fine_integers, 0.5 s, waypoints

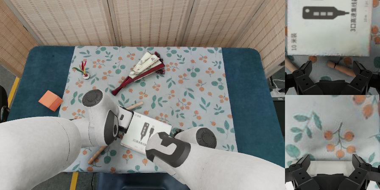R 307 -124 26, 5 17 -98, -95 30 1, 85. L 390 109 48, -6 -18 -98, -95 31 0, 85. Camera 205 1 864, 40 2 -92, 2 -100 -1
30686,-12372,2626,-17654,24214,1720,8500,38957,10918,4780,17469,-24213,1710,8499

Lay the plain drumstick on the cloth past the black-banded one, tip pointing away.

30681,-12368,2624,-17635,24309,1659,8500,42657,12001,7190,22024,-21351,1087,4500
